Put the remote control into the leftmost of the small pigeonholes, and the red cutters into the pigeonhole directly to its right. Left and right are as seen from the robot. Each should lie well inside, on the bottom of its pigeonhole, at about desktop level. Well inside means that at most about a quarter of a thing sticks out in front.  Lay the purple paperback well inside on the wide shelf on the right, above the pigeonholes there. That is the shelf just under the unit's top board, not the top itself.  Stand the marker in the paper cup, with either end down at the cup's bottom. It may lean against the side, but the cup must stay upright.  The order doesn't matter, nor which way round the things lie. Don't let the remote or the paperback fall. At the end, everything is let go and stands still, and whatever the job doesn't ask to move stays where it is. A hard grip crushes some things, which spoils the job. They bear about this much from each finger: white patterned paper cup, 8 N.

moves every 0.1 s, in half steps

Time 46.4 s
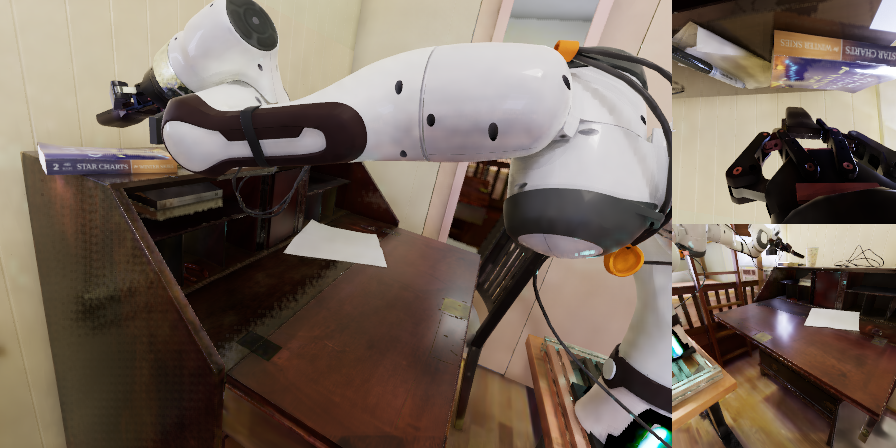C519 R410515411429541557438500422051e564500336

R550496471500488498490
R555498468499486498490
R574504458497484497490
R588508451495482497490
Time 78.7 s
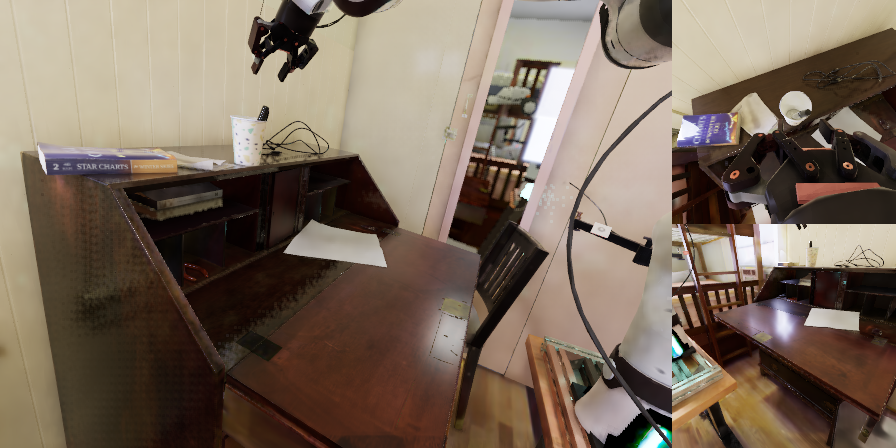C519 R462489442454577545575506566061e601456369

R509498498
hold
hold
R494502501
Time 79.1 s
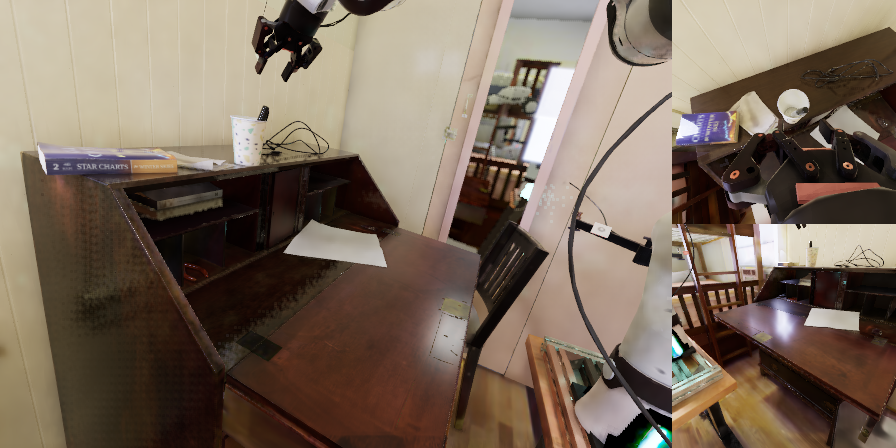C519 R463489442455577545575506566061e602455368

R494502501
R493500503
R493498503
R493498503
R493500503
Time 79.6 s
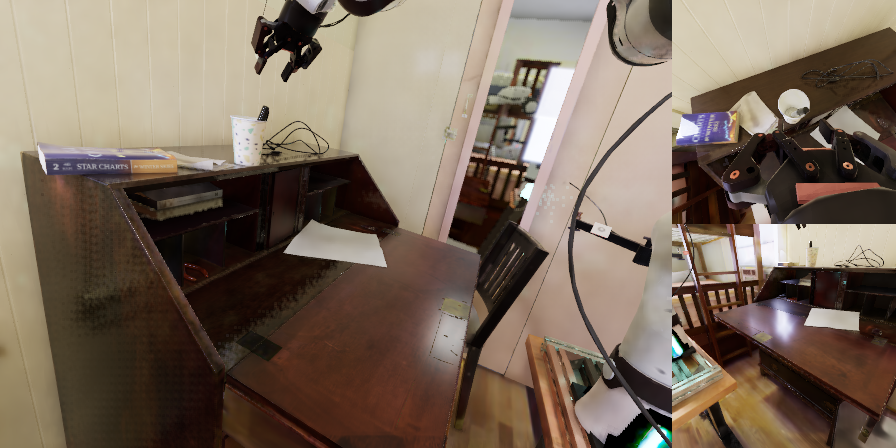C519 R463489442454577545575506566061e602455368

R495500503
R495502503
R496502501
R496502501
R496500501
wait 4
R496502499502498499500e496502501
R493512496505498495500e492504500
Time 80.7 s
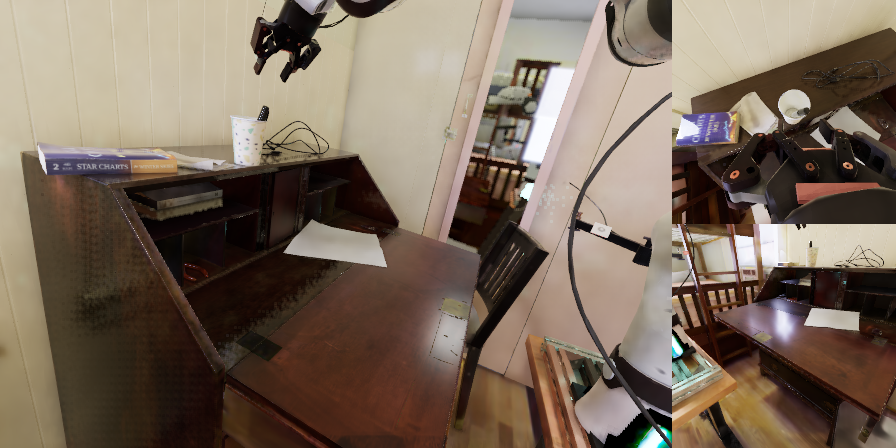C519 R463489442454577545575506566061e602455368

R486530489513494489500e484508496
R478548480519492482500e475512492
R470566470526490477500e466516488
R464580461533486473500e461520483
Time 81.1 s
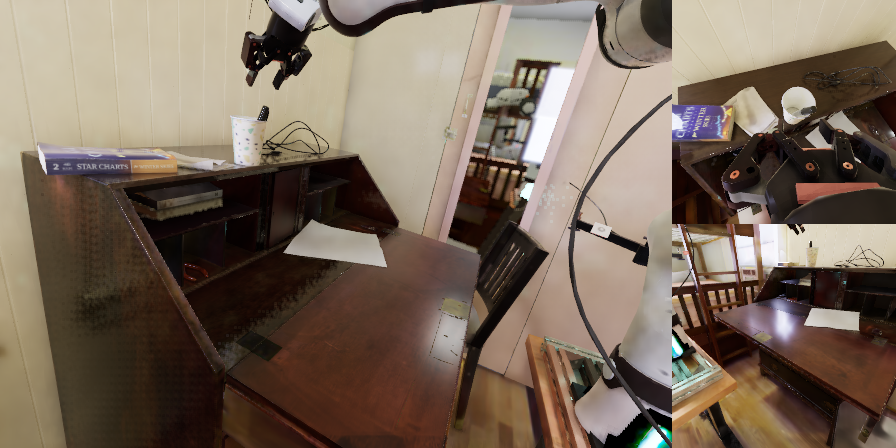C519 R459496439458575551571492570061e598457367

R461590454540484468500e456524477
R457594445547480466500e453526471
R456596434552476463500e451528464
R454592424558472462500e453530456
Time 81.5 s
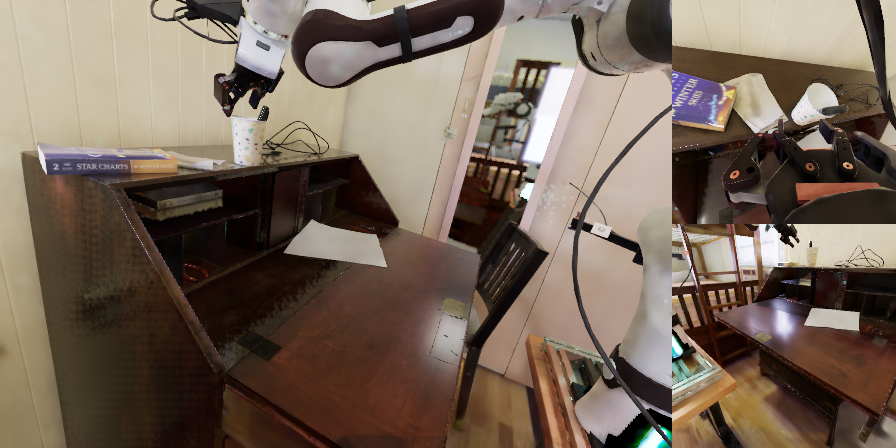C519 R450510429463567565559463572061e590462362

R453586413564468464500e453530448
R451578402568464465500e456532441
R450572390569462467500e460532433
R448564379571460469500e463534430
